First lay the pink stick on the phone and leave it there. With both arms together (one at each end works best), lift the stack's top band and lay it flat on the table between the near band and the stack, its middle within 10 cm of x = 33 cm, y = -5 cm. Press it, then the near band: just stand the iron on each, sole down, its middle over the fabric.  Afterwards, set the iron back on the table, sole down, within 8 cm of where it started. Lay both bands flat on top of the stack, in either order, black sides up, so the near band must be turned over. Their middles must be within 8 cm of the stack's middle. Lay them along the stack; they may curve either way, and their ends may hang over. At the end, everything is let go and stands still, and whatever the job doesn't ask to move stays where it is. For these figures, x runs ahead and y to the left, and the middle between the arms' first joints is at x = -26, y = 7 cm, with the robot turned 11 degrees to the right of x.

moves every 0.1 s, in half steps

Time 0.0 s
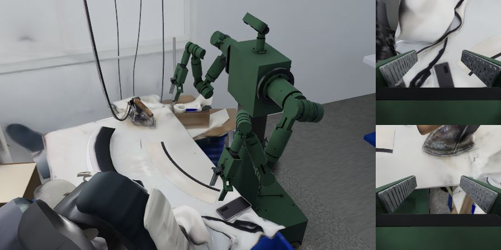C533 R480784754470595490467500594087e524771775 L531781541470595488468502595087e588766554

R494502487499508496463
R490504473498516493463
R481508451498528489474e477486462
R472514433498540482494e468480445
R464516414497550478507
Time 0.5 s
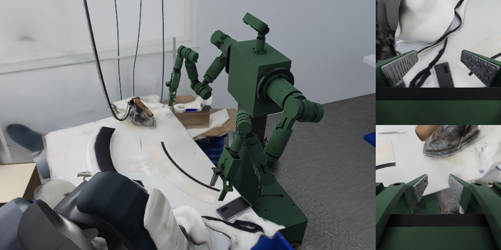C533 R475787741480598495495504600047e519768765 L531781541470595488468502595086e588766554

R461516400496558475500
R457518398496560475500
R454520400494562475500
R451522409493562478500
R444526417494562481500
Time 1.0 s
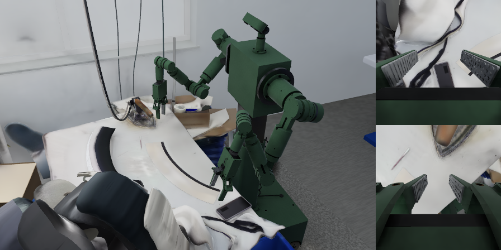C533 R461793715501600495555503583048e511756743 L531781541470595488468502595086e588766554

R436530427491562482500
R433532437490562486500
R428538452491562490500
R425540461492560493500
R433536468492552493500
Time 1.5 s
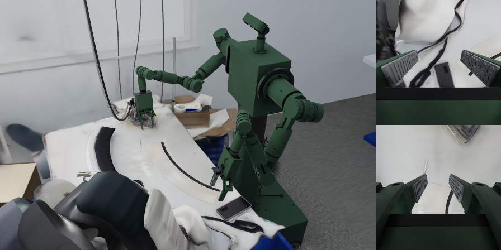C533 R441804700505599484593501537048e503745737 L531781541470595488468502595086e588766554

R440530473493546495500
R457520483495532496500
R474512489497520497500
R486506493498510499500
hold
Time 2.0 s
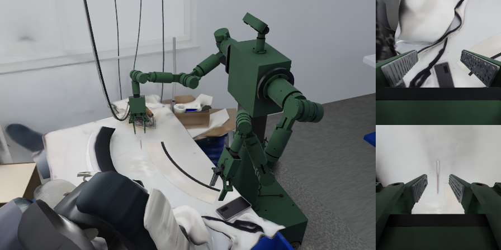C533 R433808696503598479599500515048e499741738 L531781541470595488468502595086e588766554

hold
hold
R501520498
R499542496
R501546496
R503542497
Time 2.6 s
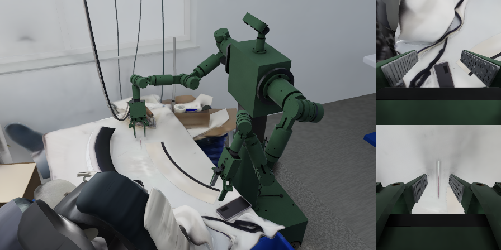C533 R432816695503598479599500515048e500742738 L531781541470595488468502595086e588766554

R503530499
R500520500
R500510500
hold
hold
hold
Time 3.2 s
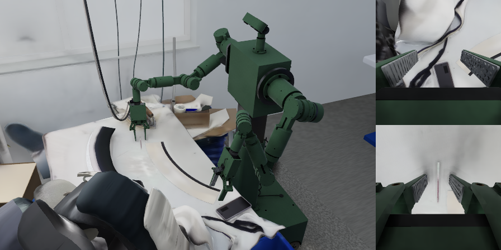C533 R433820695503598479599500515048e500743738 L531781541470595488468502595086e588766554

R500500500500502500460
R500500500500502500460
R500500500500500500463
R502502501500500500483
hold
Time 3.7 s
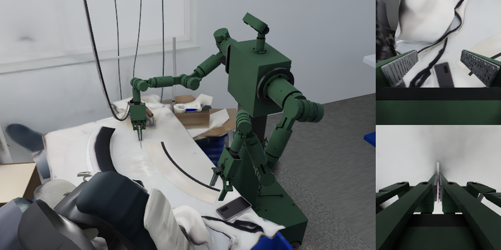C533 R432820695503598479599500515003e500743738 L531781541470595488468502595086e587766554

hold
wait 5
R507476498 L493498514503494497460
R511454498 L486498529506488496460
R517440487 L474496546506484494460
R527432478500504500497 L469494559510478491478
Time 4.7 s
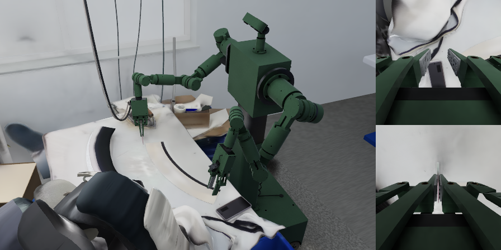C533 R437809694503598479599500514003e503744736 L528781548476597490457499590034e580763560

R547448451496510501497 L465492564512476489500
R567464430493514502497 L464492568512476489500
R577474419493514502497 L464492566511476491500
R580480411491516501497e562528467 L464494566512476489500
R584482411491516501497e562526473 L466494569510476489500
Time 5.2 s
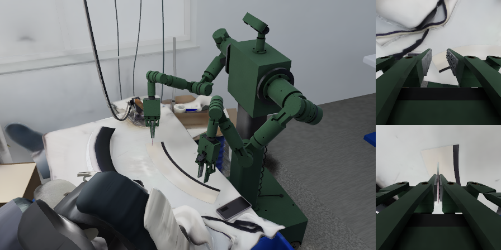C533 R456800673499596473600501500003e517749726 L518779567489599497436495577032e567755576

R582484416493516502497 L466492567510476489500
R583484414492516499497 L464492566512476489500
R583482412492516499497 L464492568511476491500
R581480412491516501497e558508480 L466492567512476489500
R547490451494508500497e518512504 L481496538506488494500e486478521
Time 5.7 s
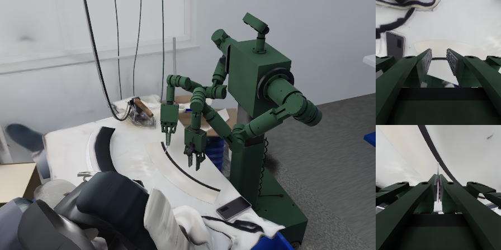C533 R477796651494594467599501485003e533752718 L509778584498600505420495560032e559746589

R509500493e492508512 L495498507e497496501
Re487506512 L501500498e501500498
R534490463497508501497 L485496531506488496500
R534492463497508501497e516504497 L485496531506488496500e490482518
R512498489e488506515 L497498508e497494503
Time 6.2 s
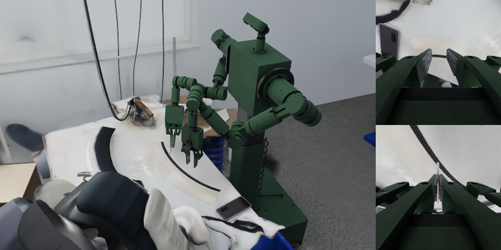C533 R482795646493594466598501482003e534753719 L507777588500600508417495556032e557743591

Re484506516 Le500500500
R535490461496510501497 L486498529506488496500
R569482422493516502497 L469494559510478489500
R547488451496508501497e512500496 L481494538506488494500e486472521
R545490454496508501497e502500501 L481494536506488496500
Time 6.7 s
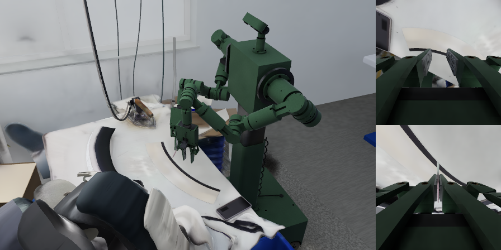C533 R491794636489593464597501474003e538753718 L503776597504599513411497545033e555739595

R500500500500500500497 L500500500500500500500
R500500500500500500497 L500500500500500500500
R524484462494510500497 L492504516503492497500
R513494486 L498498506
hold
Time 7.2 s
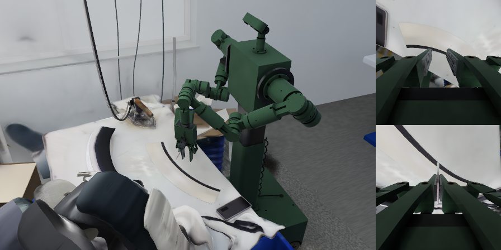C533 R493793633489592463596501473003e537753718 L502776598504599514410497544033e554737597

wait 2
R503500497497504501497 L486506516503496499500
R505502491496506501497 L472514533506494496500
R508506488496506501497e490510516 L466516543506492494500
R508506488496508501497e484514522 L460516548506490494500e484474486
R505508491496506501497 L465522545506492494500e486480478
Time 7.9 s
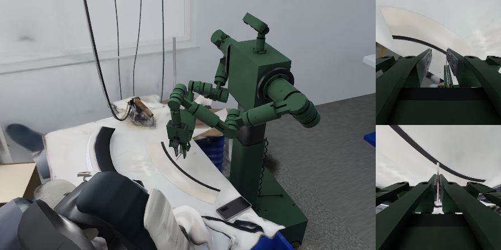C533 R495793630486591460595500467003e536755721 L493781609507598521407499537033e552732596

R507506492496504501497 L470528536506492496500
R503502497e480506516 L484532526
Re466502518 L497536516
R496500501 L502538511e507522486
L505536510e507524479
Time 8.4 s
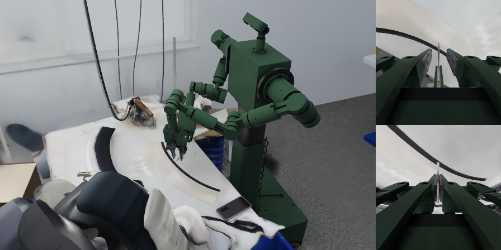C533 R496794629485590459594500466003e533756723 L490790615508597523406500534033e552733594

Re484500509 L504522501
Re484500509 L502506501
hold
hold
hold
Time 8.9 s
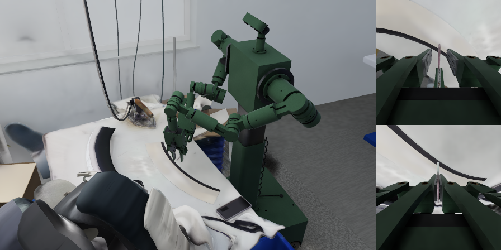C533 R496794629485590459594500466003e532756724 L491792615508597523406500534033e553735593

hold
hold
hold
hold
hold
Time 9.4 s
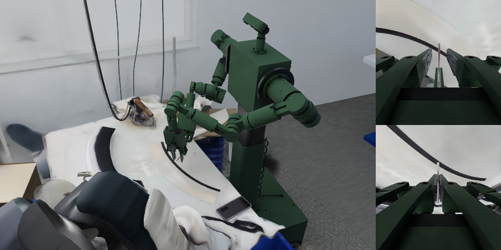C533 R496794629485590459594500466003e532756724 L491792615508597523406500534033e553735593

L500500500500500500467
L500500500500500500467
L500500500500500500479
hold
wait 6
R500500500500500500540
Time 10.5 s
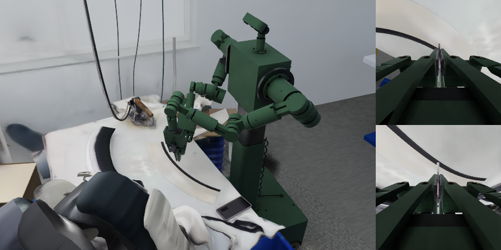C533 R496794629485590459594500466006e532756724 L491792615508597523406500534003e553735593

R500500500500500500540
R500500500500500500535
R500500500500500500515
hold
hold
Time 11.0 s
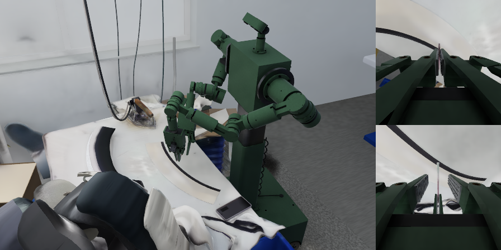C533 R496794629485590459594500466044e531755724 L491792615508597523406500534003e553735593

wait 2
R503482510 L500496477
R504464518 L499492453
R475468540508484501500 L529502436503510497497
R446476559516470501500e415466519 L560512425506520496497
R423486569520464503500e402456525 L571518423506522494497e526548443
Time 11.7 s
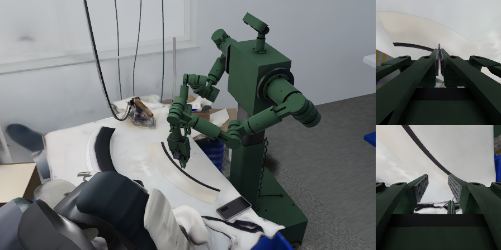C533 R489788640491593465598503482044e520750726 L500793600513596525410501544003e555740585

R410494577522458503500 L577520425506524494497e529546440
R411494575522458503500 L577522423506524494497
R411496575524458504500 L577522423508522494497
R409496572525458507500 L577520423508522494497
R410496570525460509500 L577520423506524494497
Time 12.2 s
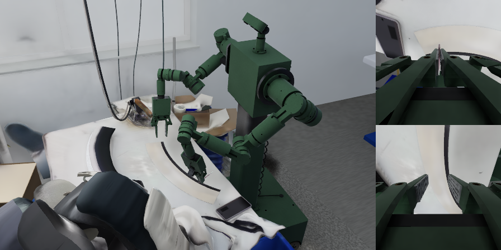C533 R465787661498599486596506527044e502735730 L521798579525593527423502564003e564751569

R409500568524462510500e475448493 L577520423506524494497
R408502563523464512500e488456485 L577520423506522494497
R414502559524464515500 L577520423506522494497
R410502558525464519500 L578520421506522494497
R415508549523466519500 L567526434506520496497
